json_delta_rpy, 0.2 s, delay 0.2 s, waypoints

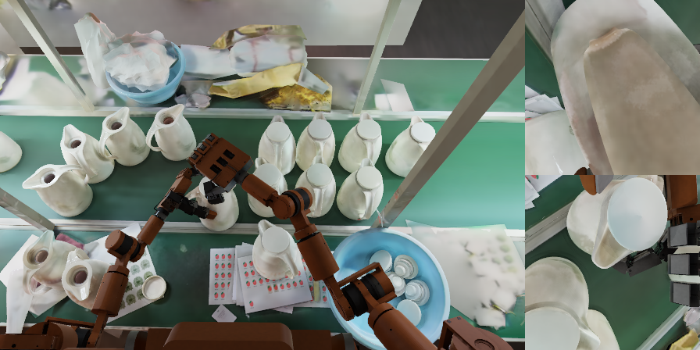R 530 116 237, -16 -18 -97, -99 6 15, 89, tips -130 -41 141, -193 -141 128, -172 -172 123, -146 -197 111. L 519 141 126, -49 -76 -43, 76 -13 -63, 89, tips -127 33 146, -189 154 114, -163 182 115, -131 203 103. Camera 27 -47 1271, 47 2 -88, 1 -100 -2

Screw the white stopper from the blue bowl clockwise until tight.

{"right": {"position": {"x": 5.4, "y": -3.1, "z": 1.0}, "rotation": {"roll": 0.6, "pitch": 1.2, "yaw": 11.6}, "thumb": {"thumb_x": 0.1, "thumb_y": -0.6, "thumb_z": -0.4}, "index": {"index_x": -0.4, "index_y": -0.3, "index_z": -0.1}, "middle": {"middle_x": -0.1, "middle_y": -0.1, "middle_z": -0.1}, "ring": {"ring_x": -0.8, "ring_y": -0.6, "ring_z": -0.4}}, "left": {"position": {"x": -2.1, "y": -0.9, "z": -0.6}, "rotation": {"roll": -0.5, "pitch": 0.5, "yaw": 0.6}, "grip": 0.72, "thumb": {"thumb_x": -0.7, "thumb_y": -0.6, "thumb_z": 0.1}, "index": {"index_x": 0.2, "index_y": -0.1, "index_z": 0.3}, "middle": {"middle_x": 0.2, "middle_y": -0.1, "middle_z": 0.4}, "ring": {"ring_x": 0.0, "ring_y": 0.1, "ring_z": 0.6}}}
